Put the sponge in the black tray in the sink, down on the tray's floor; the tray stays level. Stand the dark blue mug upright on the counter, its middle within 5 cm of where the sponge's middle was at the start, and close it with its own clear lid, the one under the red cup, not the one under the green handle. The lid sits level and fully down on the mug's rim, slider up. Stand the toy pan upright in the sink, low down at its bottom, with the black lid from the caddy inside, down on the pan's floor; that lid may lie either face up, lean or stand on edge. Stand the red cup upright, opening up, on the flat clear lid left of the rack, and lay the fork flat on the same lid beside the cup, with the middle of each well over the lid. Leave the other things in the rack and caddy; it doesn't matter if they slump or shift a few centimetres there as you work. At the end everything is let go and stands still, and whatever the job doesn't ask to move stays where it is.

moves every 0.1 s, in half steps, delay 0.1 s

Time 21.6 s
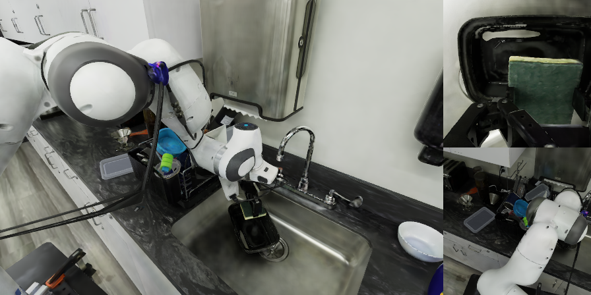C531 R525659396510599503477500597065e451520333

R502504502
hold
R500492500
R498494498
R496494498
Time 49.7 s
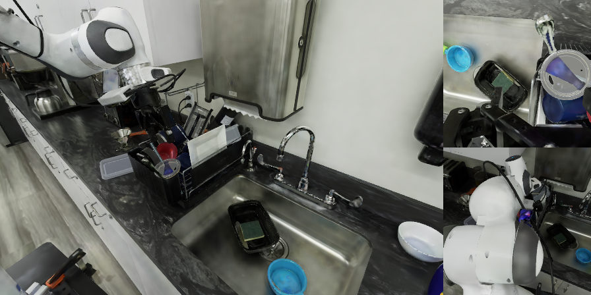C531 R452584393524596484426529561088e389481301

R395548620503508512500
R420540602503508512500
R439530586501506512500
R465518566501506510500
R482508549501506508500
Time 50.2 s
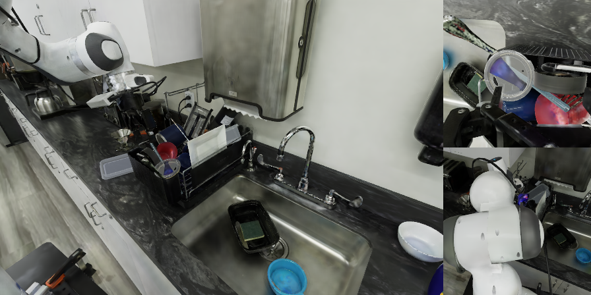C531 R436591406521596484426527562088e393482309

R489502537502504506500
R492500531502504506500
R492498529502504506500
R492498529502504506500
R492500525500504506500
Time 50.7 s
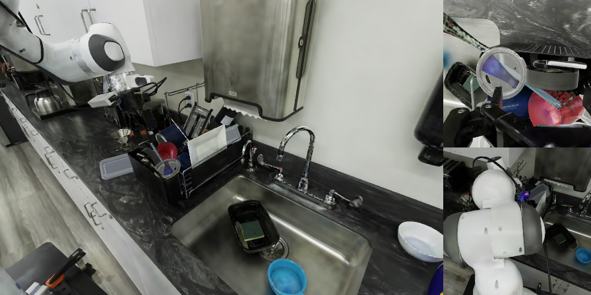C531 R435592409520597484426526562088e395482311

R493502519
R495504512
R498502504
hold
R496498496
